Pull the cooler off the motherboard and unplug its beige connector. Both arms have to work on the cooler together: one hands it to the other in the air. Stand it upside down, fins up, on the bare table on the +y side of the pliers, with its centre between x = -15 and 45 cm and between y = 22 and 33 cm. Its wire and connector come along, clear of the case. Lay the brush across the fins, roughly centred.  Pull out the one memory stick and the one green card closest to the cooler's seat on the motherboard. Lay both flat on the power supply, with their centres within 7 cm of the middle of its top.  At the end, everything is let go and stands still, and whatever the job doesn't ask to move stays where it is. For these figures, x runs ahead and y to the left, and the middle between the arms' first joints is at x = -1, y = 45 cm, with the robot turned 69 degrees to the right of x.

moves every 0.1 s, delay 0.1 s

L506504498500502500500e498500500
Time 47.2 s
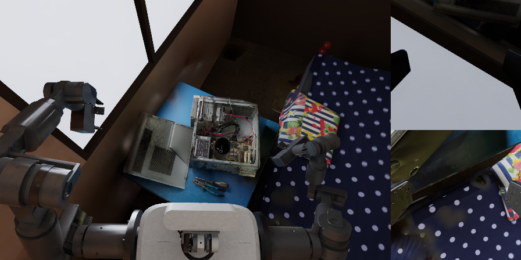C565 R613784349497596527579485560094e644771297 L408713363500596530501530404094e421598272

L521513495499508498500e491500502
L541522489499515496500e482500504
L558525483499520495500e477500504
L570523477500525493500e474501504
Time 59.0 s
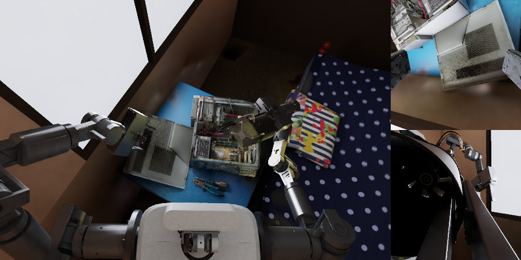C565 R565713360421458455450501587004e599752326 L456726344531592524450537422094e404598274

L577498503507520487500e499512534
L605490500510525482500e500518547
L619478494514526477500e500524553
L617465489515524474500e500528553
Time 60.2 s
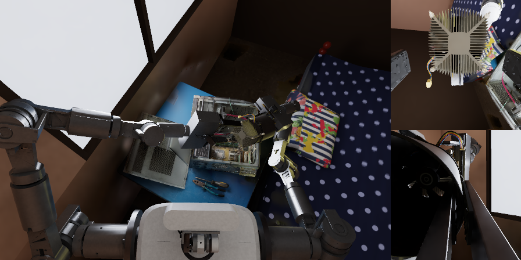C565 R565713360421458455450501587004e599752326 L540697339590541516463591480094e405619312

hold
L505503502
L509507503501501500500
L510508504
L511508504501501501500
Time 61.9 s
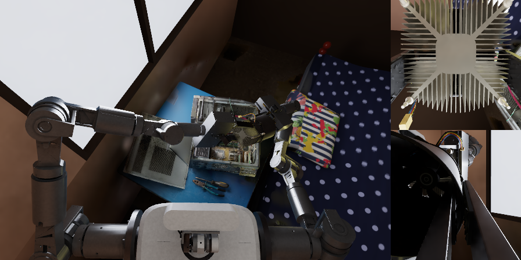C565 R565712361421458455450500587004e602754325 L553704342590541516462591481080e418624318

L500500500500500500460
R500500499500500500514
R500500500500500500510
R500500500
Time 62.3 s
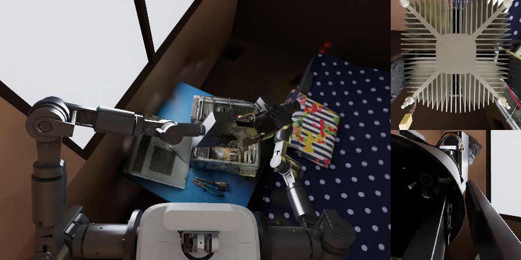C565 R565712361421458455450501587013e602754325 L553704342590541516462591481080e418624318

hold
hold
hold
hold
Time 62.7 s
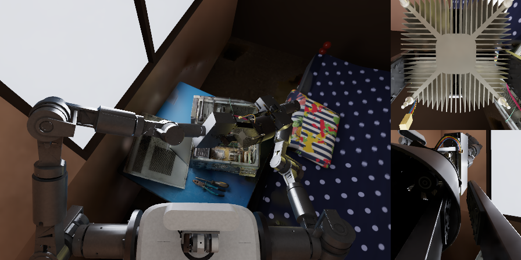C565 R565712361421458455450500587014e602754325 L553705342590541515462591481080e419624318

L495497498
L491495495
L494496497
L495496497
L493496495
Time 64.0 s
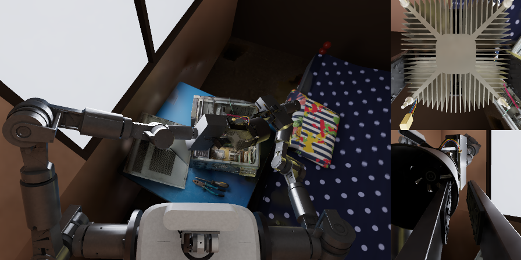C565 R565712361421458455450500587014e603755325 L546700338590541515461590482080e412620314

L496497499
L497497499
Re506504498 L498497499
Re506504498 L498498499
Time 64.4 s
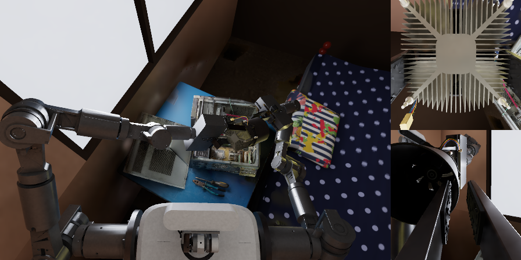C565 R565712360421458455450500587014e604755325 L544699337590541515461590482080e410619313

L498498499
L498498499
L498498499
L498499499
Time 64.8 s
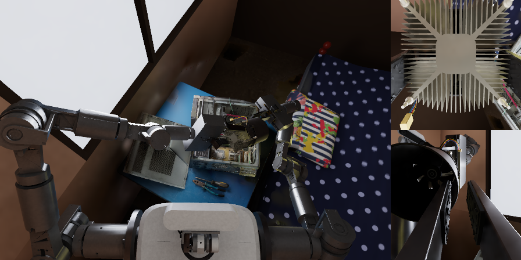C565 R565712361421458455451500587014e605755325 L544699337590541515461590482080e409618312

L498499499
L499498499
L499498499
L498499499
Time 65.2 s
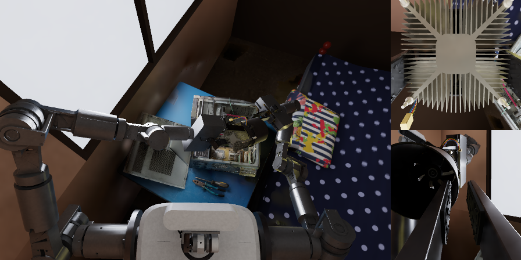C565 R565712360421458455450500587014e605755325 L543698336590541515461590482080e409618311

L498498499
Re506503498 L498498499
Re506503498 L498498499
L499498499
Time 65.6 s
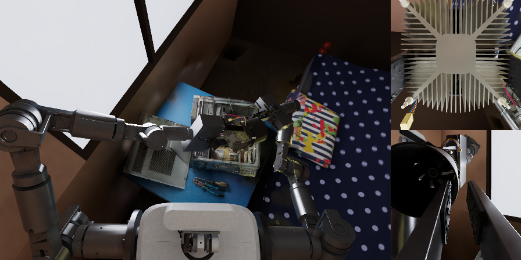C565 R565712361421458455450500587014e606756324 L542698336590541515461590482080e408617311

hold
hold
hold
hold
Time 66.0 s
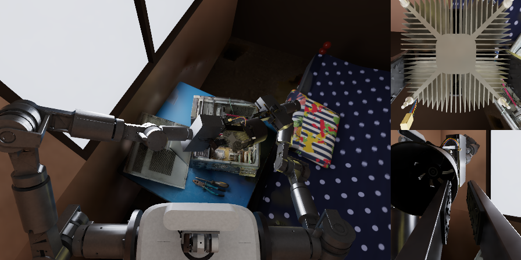C565 R565712361421458455450500587014e606756324 L542697335590541515462590482080e408617310

hold
hold
hold
L499502499e501500500
L499509496497501501490e502502502
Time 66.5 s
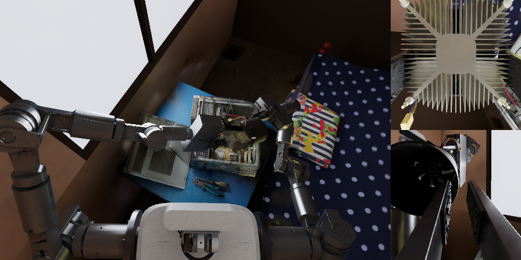C565 R565712360421458455450500587014e607756324 L542697335590541515462590482080e408617310

L499517493495502503490e504504505
L497526489494503505490e505506507
L495533484492503506490e507508509
L493539481490503508490e509509510
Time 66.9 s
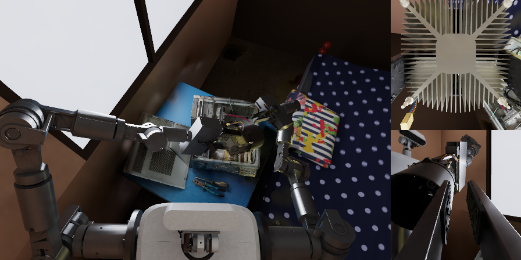C565 R565712360421458455450500587014e607756324 L540703333589545511458588476080e408618312

L490546478488504509490e510511512
L486551476487504511490e510514515
L482554474486503513490e512514514
L478555474488504514490e511516515
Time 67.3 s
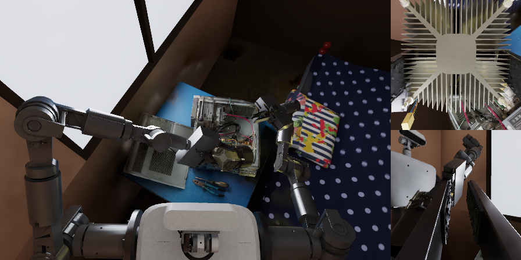C565 R565712360421458455450500587014e607756324 L535725323580560496443573462080e413624318

L473558472489504516490e511518516
L469557473489502517490e512518515
L466555475491502517490e513518514
L464553477491501518490e513518513
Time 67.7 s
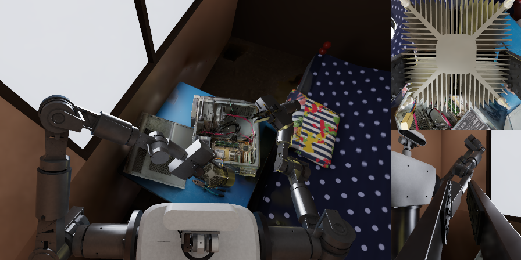C565 R565712360421458455450500587014e607756324 L523749312563576482427549453080e418631324

L463549480493500518490e513519512
L462546483494499518490e512518511
L464541487496500516490e512518510
L465536489497499515490e511517509
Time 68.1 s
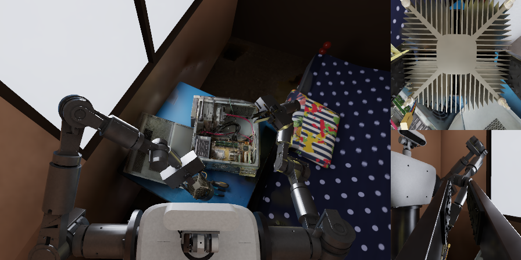C565 R565712360421458455450500587014e607756324 L506770304541587474418523448080e424638329

L468532492499498514490e510515508
L472527494500499512490e509514507
L477522496500500510490e508512506
L482517498500499508490e507510504
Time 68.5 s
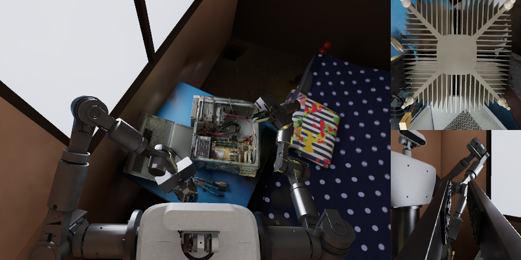C565 R565712360421458455450500587014e607756324 L494782302524593473417506445080e428644332

L487512499501499506490e504507503
L492507499501500503490e502504502
L497502499e501501500
hold
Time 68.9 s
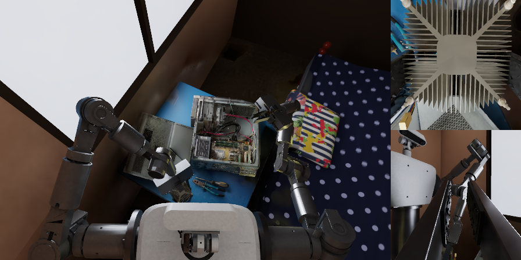C565 R565712360421458455450500587014e607756324 L489787301518595475417500444080e429647333

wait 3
L501506500
L502511501
L502513500
L502513499
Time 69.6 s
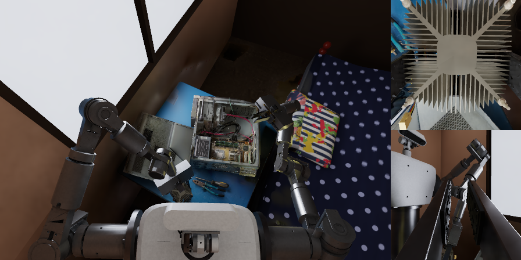C565 R565712360421458455450500587014e607756324 L489789301518595475417501445080e431649334

L502512500
L502512500
L501513500
L501513500
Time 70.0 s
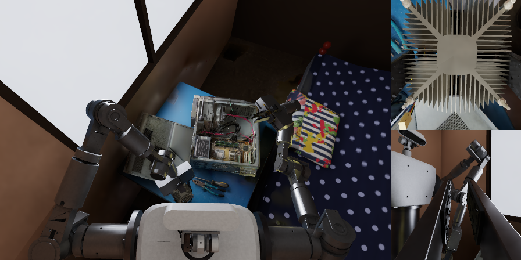C565 R565712360421458455450500587014e607756324 L490795301518595475417501445080e435652334

L500512499
L500512499
L500512500
L500512500
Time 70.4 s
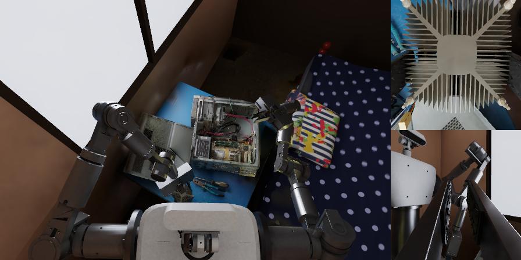C565 R565712360421458455450500587014e607756324 L490800301518595475417501445080e439656335

L500509499
L499507499
L500506499e498508504
L500505500e496508505
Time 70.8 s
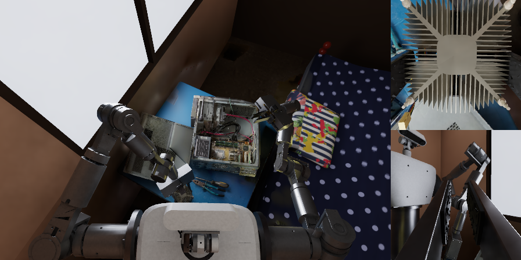C565 R565712360421458455450500587014e607756324 L490804301517595475417500445080e441658335

L500503500
hold
L500500500500499500514
L500500500500500500514
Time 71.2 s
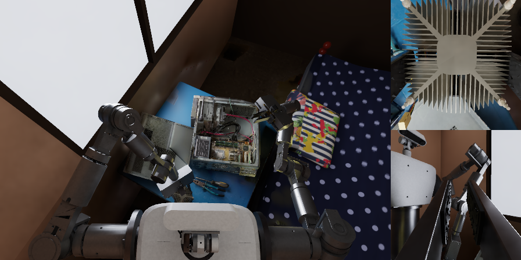C565 R565712360421458455450500587014e607756324 L490805301517595474417500445083e441660336

L500500500500500500509
hold
hold
hold
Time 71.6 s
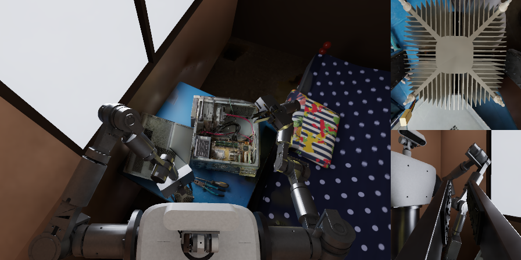C565 R565712360421458455450500587014e607756324 L491805301518595474417500445095e440660336

L500494500
L500489500
L500488501
L499488501
L500488501
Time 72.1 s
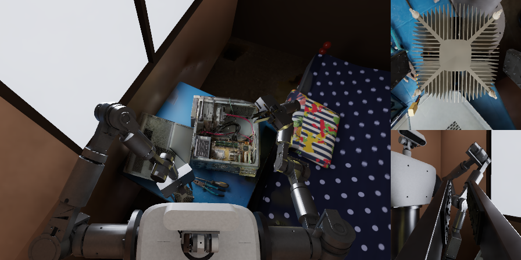C565 R565712360421458455450500587014e607756324 L491801301518595474417500444095e438658336

L500488501
L500488501
L500488501
L500492501
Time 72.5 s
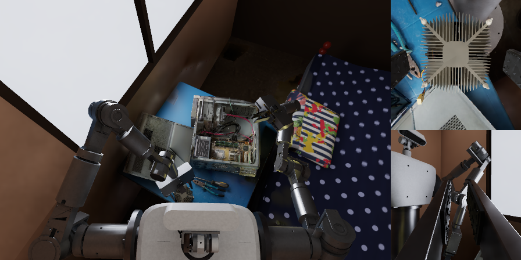C565 R565712360421458455450500587014e607756324 L491796301518595474417501444095e435655335

L500498501
hold
hold
L498499502e499499500
L491496507501500502500e496494498
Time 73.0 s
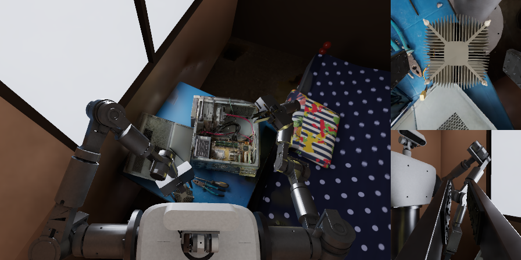C565 R565712360421458455450500587014e607756324 L491794301518595474417501444095e433653335

L483492514501500504500e492487496
L476488520501499504500e488481493
L471483521501498504500e484475491
L468478521500498504500e481472488
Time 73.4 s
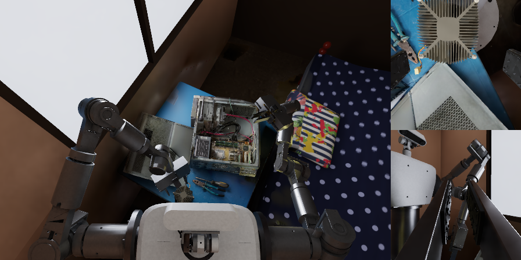C565 R565712360421458455450500587014e607756324 L484791306514596476417498444095e431649334

L469472518499498503500e479470485
L472468514499498501500e478468482
L475466509497497499500e477469480
L481464505496498498500e477470479
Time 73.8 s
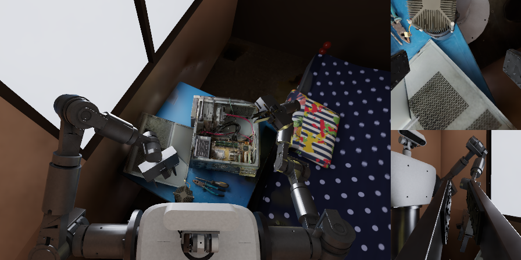C565 R565712360421458455450500587014e607756324 L471780314510596475418494443095e422636328

L488463501497498496500e479473478
L494464499497498494500e480475478
L498468498497499493500e483479480
L502472496497499493500e486484483
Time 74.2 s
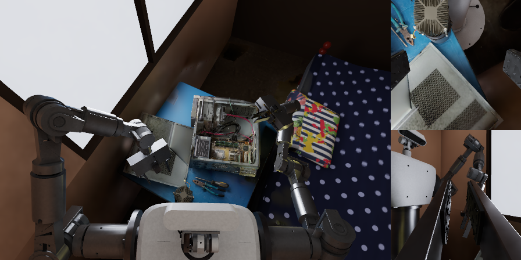C565 R565712360421458455450500587014e607756324 L465763314517594469418496442095e412624318

L502479498498499495500e489488487
L502488499499499497500e493493492
L501495500e497497496
hold
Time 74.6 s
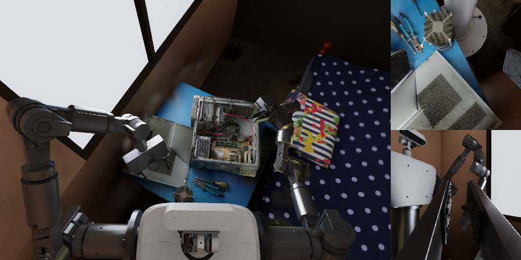C565 R565712360421458455450500587014e607756324 L466756314524591467419500441095e408619314

hold
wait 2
R496502501499500498500e500501499
R485510501499500492500e500502499
R472523502498501484500e500503498
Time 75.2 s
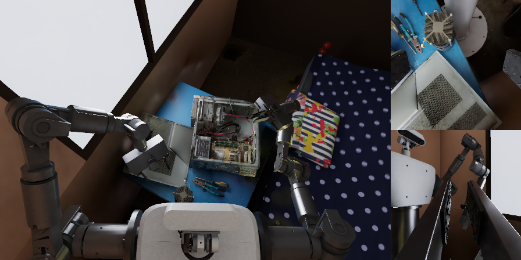C565 R563713361420460455450502587014e607756324 L466756314524591467419500441095e408619314

R462537503497501476500e501504497
R455552503498502469500e503505497
R454566503499503465500e504506496
R460579503500504462500e504507496
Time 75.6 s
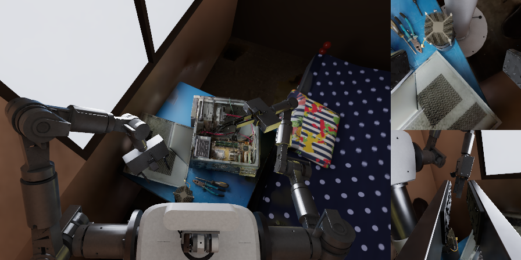C565 R546731362409492458458524587014e607758323 L466756314524591467419500441095e408619314

R470590504502505459500e504507495
R482597505506506458500e505507495
R496598508509506459500e506508494
R510595511511506460500e507507495
